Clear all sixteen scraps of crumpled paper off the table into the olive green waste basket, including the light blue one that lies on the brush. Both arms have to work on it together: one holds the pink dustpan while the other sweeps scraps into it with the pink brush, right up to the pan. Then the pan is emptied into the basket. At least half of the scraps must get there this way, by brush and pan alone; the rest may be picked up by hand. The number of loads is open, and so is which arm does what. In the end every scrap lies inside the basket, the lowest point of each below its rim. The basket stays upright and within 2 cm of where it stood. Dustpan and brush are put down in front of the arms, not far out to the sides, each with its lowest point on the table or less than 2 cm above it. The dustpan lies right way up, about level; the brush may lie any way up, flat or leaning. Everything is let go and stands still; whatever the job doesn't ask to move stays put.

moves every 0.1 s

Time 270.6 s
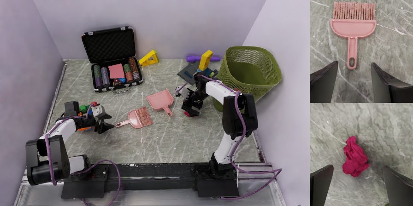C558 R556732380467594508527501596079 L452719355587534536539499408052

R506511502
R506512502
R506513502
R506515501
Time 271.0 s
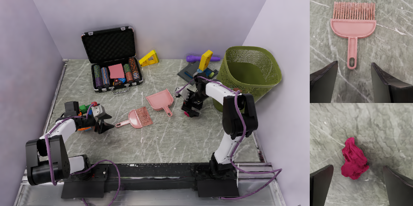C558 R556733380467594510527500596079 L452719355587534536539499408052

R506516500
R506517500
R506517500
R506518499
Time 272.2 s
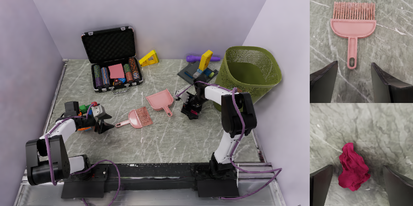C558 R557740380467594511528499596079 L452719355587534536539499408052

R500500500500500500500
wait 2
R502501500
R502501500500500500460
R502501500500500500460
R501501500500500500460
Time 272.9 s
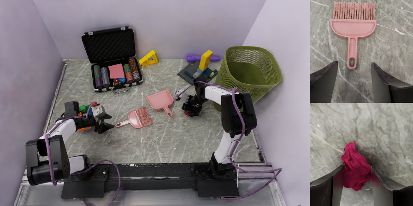C558 R557740380467594511528499596039 L452719355587534536539499408052

R500501500500500500460
R500501500500500500463
R500501500500500500465
R500501500500500500465
R500501500500500500465
R500485499
R500470499
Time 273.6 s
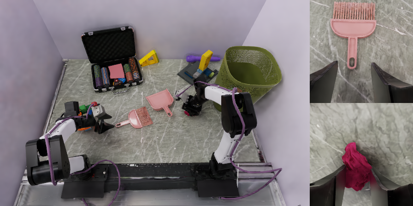C558 R557739380467594511528499596036 L452719355587534536539499408052

R500455500
R500443502
R500456502
R501475496
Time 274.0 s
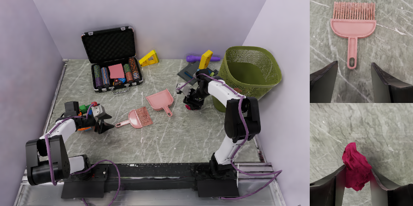C558 R556726382466593515528495596036 L452719355587534536539499408052

R502492491495500499490
R502499492495500499490
R501498496497500499490
R500498500
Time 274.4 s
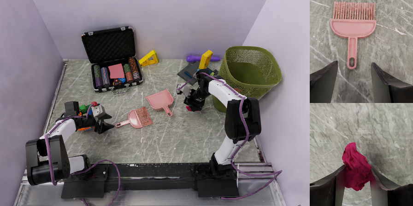C558 R557725380467594511528499596036 L452719355587534536539499408052

R500498502
R500499502
hold
R500502501
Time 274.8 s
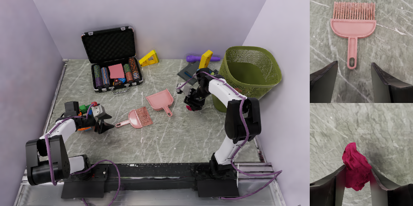C558 R557724380467594511528498596036 L452719355587534536539499408052

R500502501
R500502501
R500502501
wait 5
R503486498501504502490
R506472496501508504490
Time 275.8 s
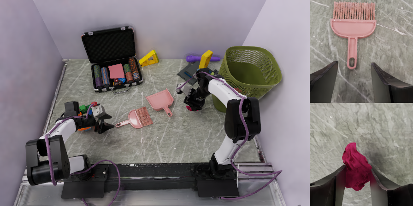C558 R557724380467594511528499596036 L452719355587534536539499408052

R510451491502514506490
R514432486503520509490
R514420481504523511490
R513419476503523512490
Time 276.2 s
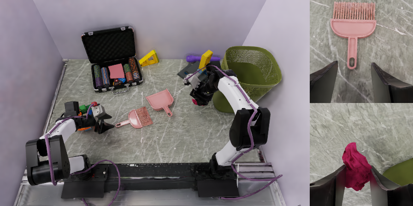C558 R563706380466591524545494589036 L452719355587534536539499408052

R511425473501523513490
R511430471499523513490
R515433474500523514490
R518433478501523514490
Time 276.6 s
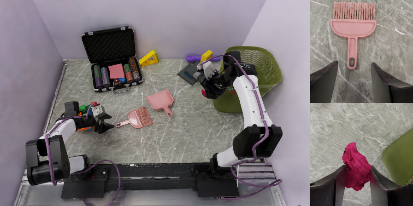C558 R569684376465586537564493576036 L452719355587534536539499408052

R523434484503523515490
R525436488504522515490
R528440493505522515490
R529446497505521514490
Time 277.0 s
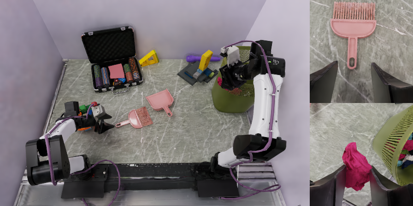C558 R581662376469578555582492557036 L452719355587534536539499408052

R530465505504518513490
R530482510502516512490
R528492512502514511490
R529495516503513509490
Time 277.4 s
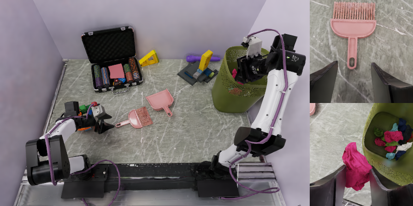C558 R592656378475574562591496541036 L452719355587534536539499408052

R531493520505513508490
R534491524507513506490
R524491521508509505490
R525490523508509504490
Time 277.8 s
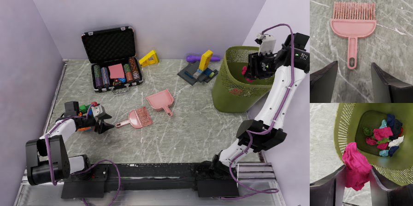C558 R604656383482573566596500527036 L452719355587534536539499408052

R527489524509510503490
R535488528510512503490
R528491524509510503490
R530492524509510502490
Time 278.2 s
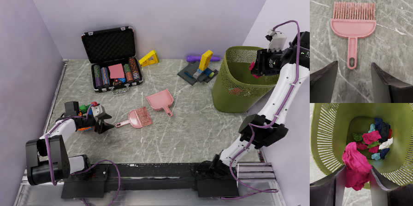C558 R613656388488570571599501516035 L452719355587534536539499408052

R532490525509511501490
R537489527510513501490
R537500528507513500490
R532513526503512500490
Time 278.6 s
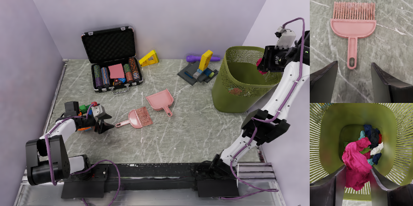C558 R622656394495566575600502505035 L452719355587534536539499408052

R521511520502508499490
R514518516500505499490
R508522513498503499490
R506525511498502499490
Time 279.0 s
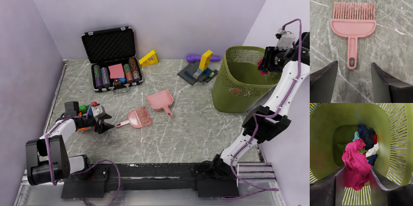C558 R627662397499569573600502500035 L452719355587534536539499408052

R504522510498502499490
R502515510
R501510510500501498490
R501508510
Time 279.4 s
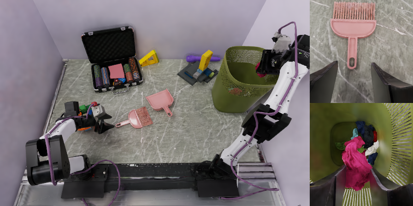C558 R627667398499571571600501499035 L452719355587534536539499408052

R501510509500501499490
R501513508
R501513508499501500490
R501513508
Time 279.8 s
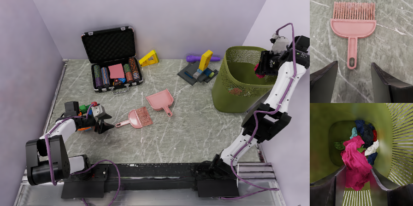C558 R627670399500572569600501499035 L452719355587534536539499408052

R500510508
R500508507
R500505507
R500503506
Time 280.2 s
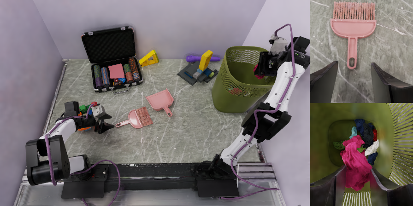C558 R627671399500573569600501499035 L452719355587534536539499408052

R500502506
R500502506
R499502505
R499501503
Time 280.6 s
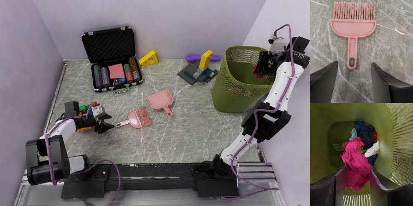C558 R627672401500572569600501499035 L452719355587534536539499408052

hold
hold
R500497500
R500497499
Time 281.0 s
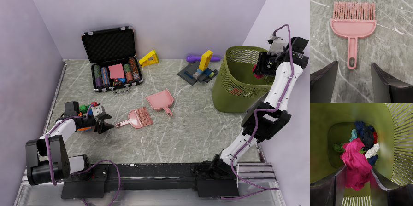C558 R627672401500572569600501499035 L452719355587534536539499408052

R500498499
R500498499
R500498499
R500498499
R500498499
R500498499
R500498499
R500498499
R500498499
R500498499
R500498499
R500498499
R500498499
R500498499
R500498499500500500527
R500498499500500500527
R500499499500500500526
hold
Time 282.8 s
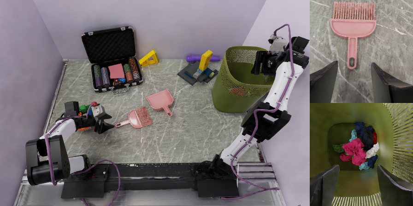C558 R627672401500572570600501499061 L452719355587534536539499408052

hold
hold
hold
R499489497502500500500
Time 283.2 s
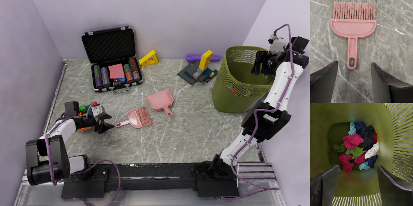C558 R627672401500572570600501499061 L452719355587534536539499408052

R499477495504500500500
R499458490508499500500
R499443486512499500500
R498446474514499501500
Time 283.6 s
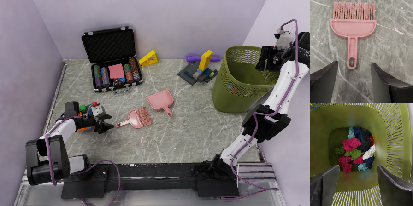C558 R628663400502568574600499498061 L452719355587534536539499408052

R495454463513498502500
R492471464509498503500
R491484474506497503500
R492499487503496503500
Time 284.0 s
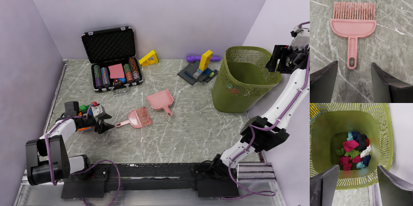C558 R628647388505557582600498495061 L452719355587534536539499408052

R495510494500495504500
R497511496500496503500
R499506495501497502500
R498502493502497501500
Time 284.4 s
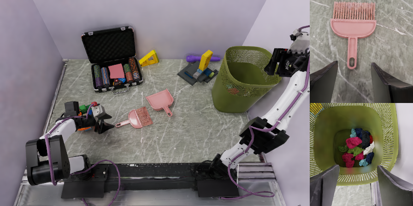C558 R627649386503558581600501496061 L452719355587534536539499408052

R498499495503497501500
R498500498502497501500
R498502501502497501500
R498504503501497501500
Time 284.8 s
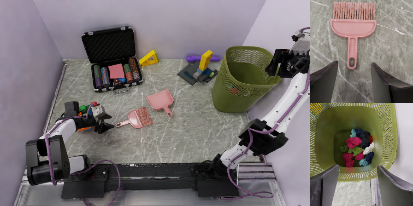C558 R627648384503557582600501496061 L452719355587534536539499408052

R499504503501497501500
R499503503501497501500
R499502503
R500501503
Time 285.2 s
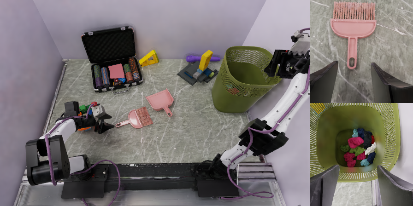C558 R626649384500556583600502499061 L452719355587534536539499408052

R501501502
R502500502
R502500501
hold
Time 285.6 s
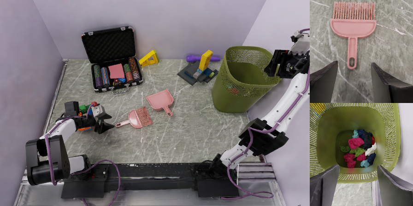C558 R627649385500556583600502499061 L452719355587534536539499408052

hold
hold
hold
hold
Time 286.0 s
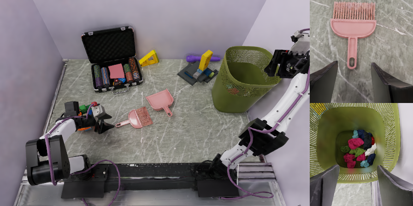C558 R627649385500556583600501499061 L452719355587534536539499408052

hold
hold
hold
hold
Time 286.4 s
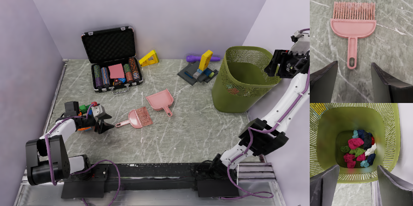C558 R627649385500556583600501499061 L452719355587534536539499408052

hold
hold
hold
hold
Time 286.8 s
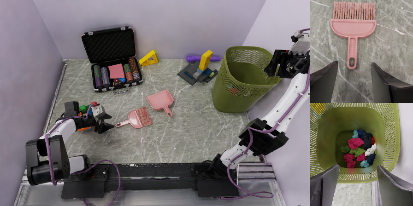C558 R627649385500556583600501499061 L452719355587534536539499408052

done
